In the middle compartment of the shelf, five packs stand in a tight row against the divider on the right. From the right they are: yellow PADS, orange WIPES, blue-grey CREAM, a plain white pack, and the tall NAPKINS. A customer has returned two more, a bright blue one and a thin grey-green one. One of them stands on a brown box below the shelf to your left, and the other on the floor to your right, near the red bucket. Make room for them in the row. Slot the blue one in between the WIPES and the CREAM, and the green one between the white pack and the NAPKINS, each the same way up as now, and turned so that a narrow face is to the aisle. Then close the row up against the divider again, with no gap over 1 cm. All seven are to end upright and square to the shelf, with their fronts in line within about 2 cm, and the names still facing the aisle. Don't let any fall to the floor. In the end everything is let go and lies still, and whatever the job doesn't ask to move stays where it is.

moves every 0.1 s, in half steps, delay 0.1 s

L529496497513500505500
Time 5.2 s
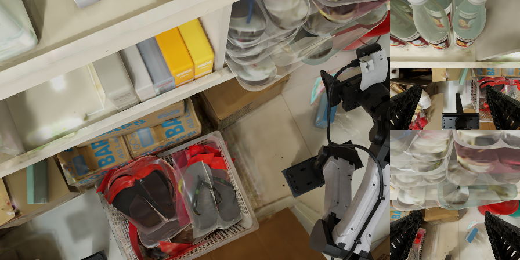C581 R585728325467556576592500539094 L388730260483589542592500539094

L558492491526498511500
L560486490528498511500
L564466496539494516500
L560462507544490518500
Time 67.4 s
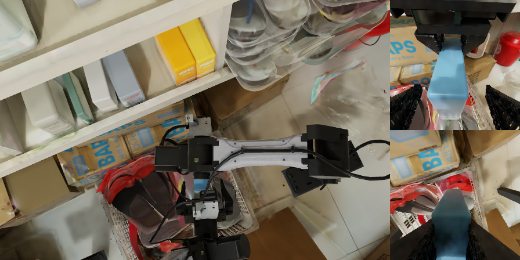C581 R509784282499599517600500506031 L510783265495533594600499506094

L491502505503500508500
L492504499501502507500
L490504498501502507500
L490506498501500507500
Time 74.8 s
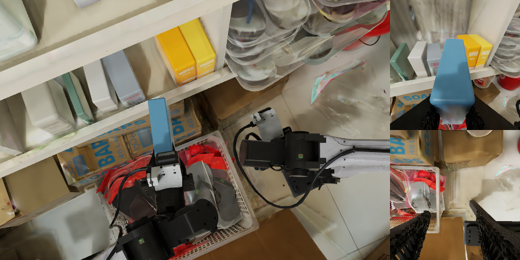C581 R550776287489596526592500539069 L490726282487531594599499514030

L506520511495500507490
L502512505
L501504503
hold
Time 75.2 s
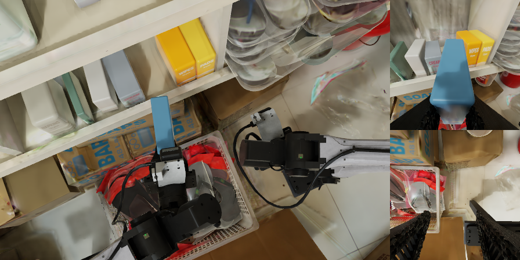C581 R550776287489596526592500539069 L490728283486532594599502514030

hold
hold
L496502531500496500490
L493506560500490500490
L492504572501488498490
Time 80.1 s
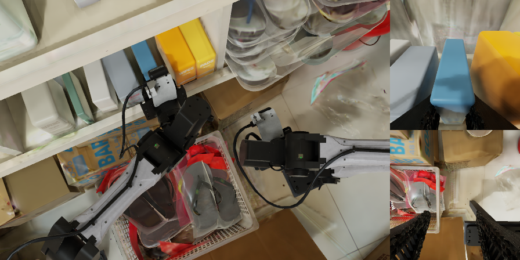C581 R550776287489596526592500539069 L480743326462531587592501540030

hold
hold
L500502500499500502523
L500502500499500502523
L500502500499500502520
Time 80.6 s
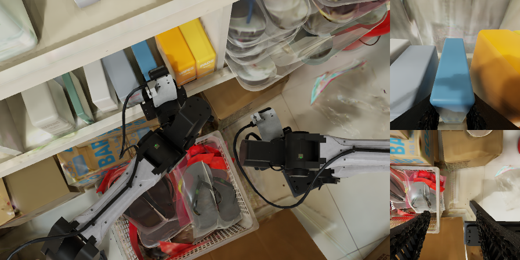C581 R550776287489596526592500539069 L481745325464534587593504537051

L495490507505496498500
L493486508508494497500
L493484508508494497500
L494486509508494497500
L495486507508496497500
L502480486508496497500
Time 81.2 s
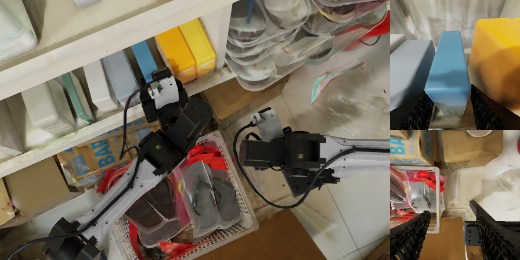C581 R550776287489596526592500539069 L481746324464534587593504537052

L505474465508496497500
L508470443505496498500
L515464422
L490458412497498497505
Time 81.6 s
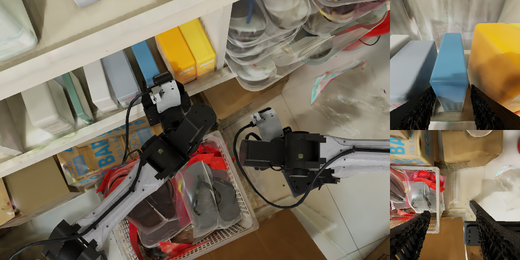C581 R550776287489596526592500539069 L485742318464532588593501537053

L462460413493498497505
L450474432491496501500
L432482444487496501509
L425492450483496500509
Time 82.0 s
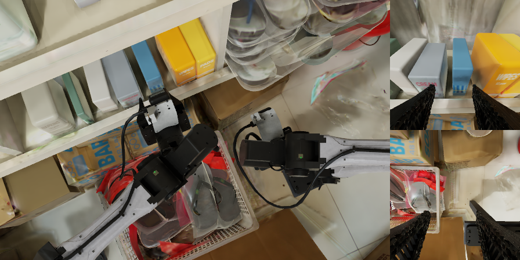C581 R550776287489596526592500539069 L481735309465534587593498538060

L413498448478498500505
L430500461481500499500
L428498460482500497509
L429502458477502497509
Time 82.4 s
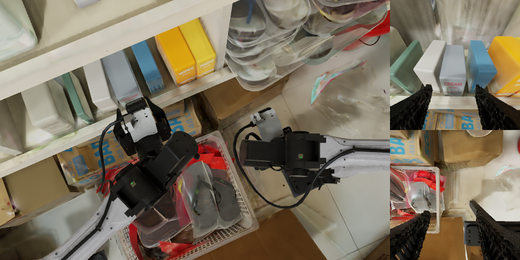C581 R550776287489596526592500539069 L470732303464538585592499539069

L418506452475504498500
L434504460479502498500
L436502457477504497508
L436506457476506497508
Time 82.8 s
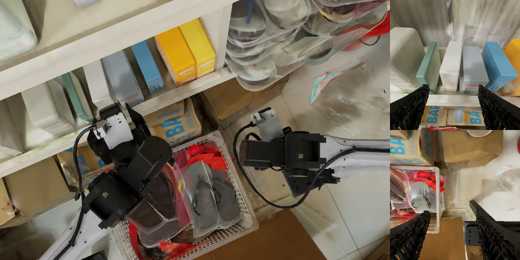C581 R550776287489596526592500539069 L459729298465544582591498540076

L423508451473506498505
L437510457477506499500
L439506454476506501509
L439510454474508500508
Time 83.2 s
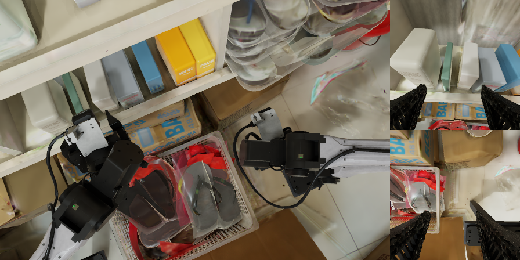C581 R550776287489596526592500539069 L447726293466551579591497541087

L425512450471508501500
L438510455476508501500
L441514476476510501500
L443522496476510501500
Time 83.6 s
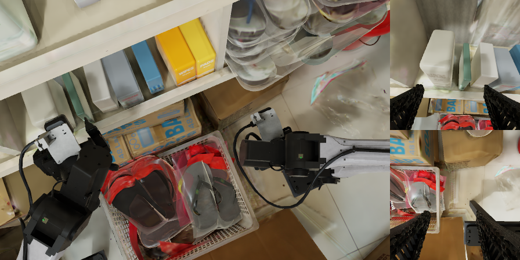C581 R550776287489596526592500539069 L437724289466556576591497542088

L457526504478510500500
L474524517485512500500
L489524526489514500500
L490522535492512499500
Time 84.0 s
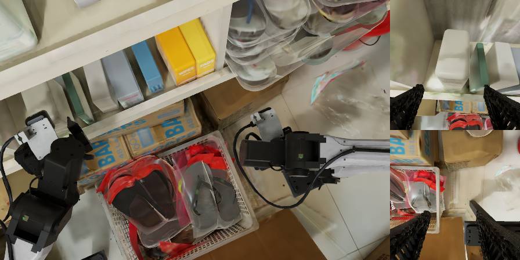C581 R550776287489596526592500539069 L428726291466561572591501542088

L495522535494510500500
L501524535494510500500
L504522534496510498500
L500518532496508498500
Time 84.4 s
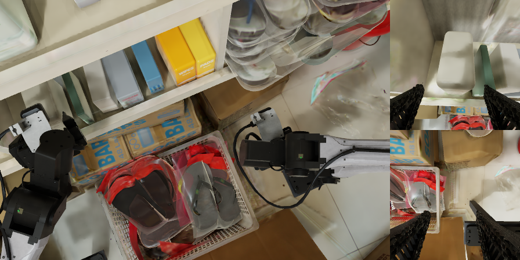C581 R550776287489596526592500539069 L426727294467562571591501541088

L501518530497508497500
L503520529496508498500
L503518529497508497500
L501518529499506497500
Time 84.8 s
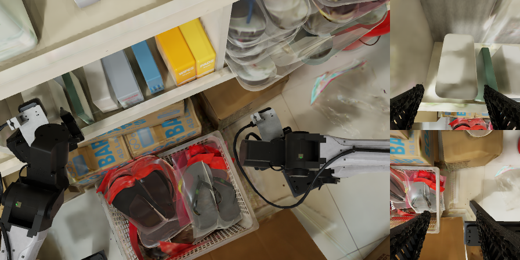C581 R550776287489596526592500539069 L425728297467562571591501541088

L503516525499506497500
L505514519498506499500
L508516516496506498500
L507516514496506498500
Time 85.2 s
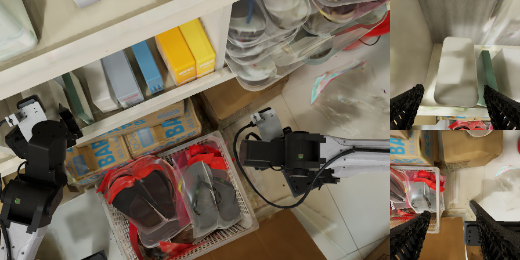C581 R550776287489596526592500539069 L424728298467561572591501541088

L507516514496506498500
L507514514496506498500
L506514511496506498500
L504510506
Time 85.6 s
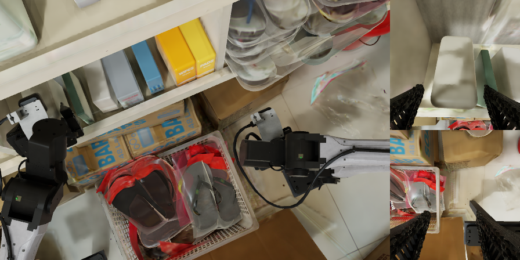C581 R550776287489596526592500539069 L425730299468563571592501539088

L503504503
hold
hold
hold
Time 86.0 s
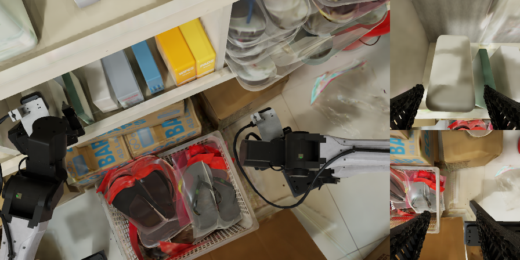C581 R550776287489596526592500539069 L426730300470563572593501538088

hold
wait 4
L498500499500498500460
L498500499500498500460
L498502499500498500460
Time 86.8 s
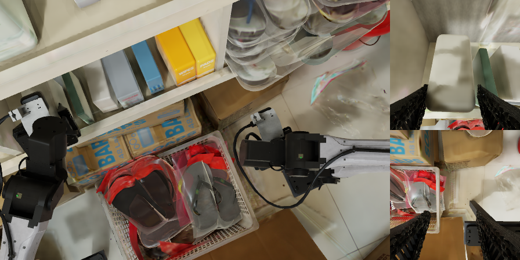C581 R550776287489596526592500539069 L425730300470563572592501538056

L500500500500498500460
L501500498500500500460
L500500500500500500460
L500500500500500500460
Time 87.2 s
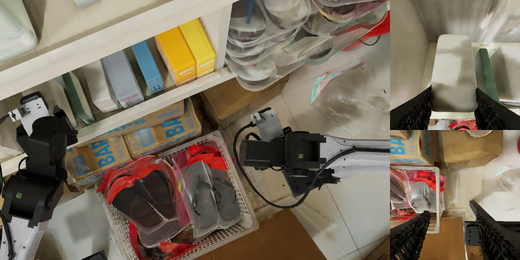C581 R550776287489596526592500539069 L425730300470563572592501538053

L501500498500500500460
L517500505501498498490
L535500514502498496490
L552500521
L567498527502498494490
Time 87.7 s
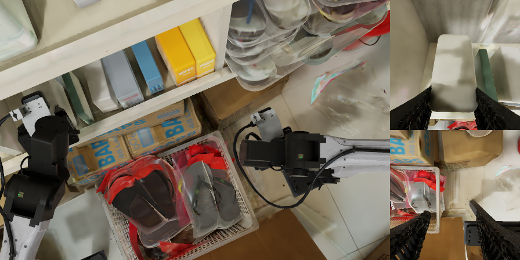C581 R550776287489596526592500539069 L429730302468562572592502539053

L576498526500500494490
L575496522500498494490
L575494522500498494490
L574492519500498494490
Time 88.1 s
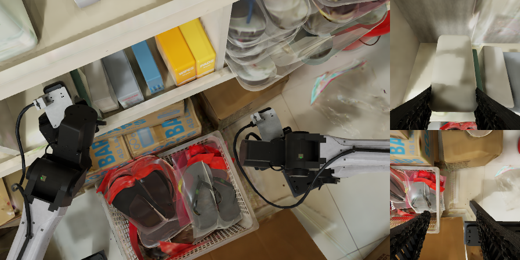C581 R550776287489596526592500539069 L438731306468562571592502539053

L554492511500498494490
L552492510501500492490
L556492510501502492490
L561492514501504492490
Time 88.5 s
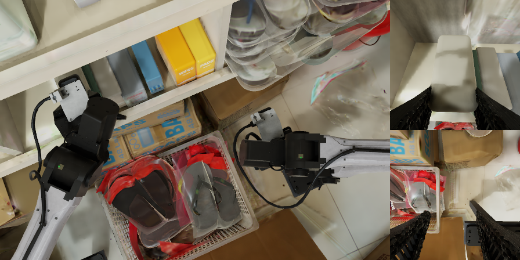C581 R550776287489596526592500539069 L444731309465562570591504542053

L555492509502506490490
L551492508502506490490
L551492508502506490490
L555492509502506490490
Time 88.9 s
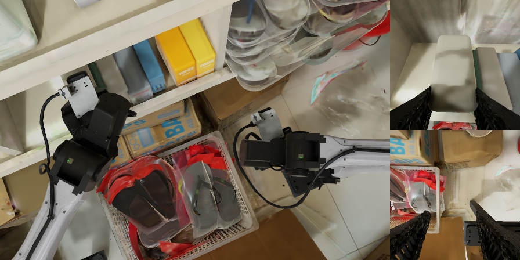C581 R550776287489596526592500539069 L446731310464562570591504542053

L551492508505506489490
L549492507505506489490
L550492510503506488490
L554492511503506488490
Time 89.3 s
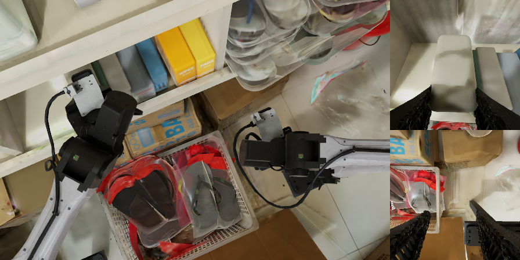C581 R550776287489596526592500539069 L448731311463562569590505543053

L556492512503508486490
L551492508505508487490
L545492505505508487490
L543492505503508486490
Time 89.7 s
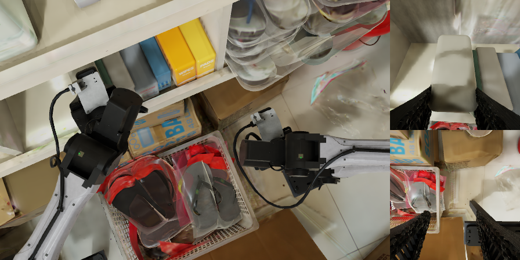C581 R550776287489596526592500539069 L450731312463562569590505543053

L543492505503508486490
L543492505503508486490
L543492505505508487490
L537492504505506489490
L529492503505506489490
L519492506504504491490
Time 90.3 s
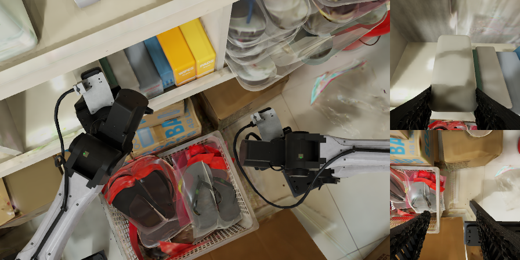C581 R550776287489596526592500539069 L453731312465562570591503542053

L516492504503504493490
L514492503503504493490
L514492503503504493490
L504492500502504496490
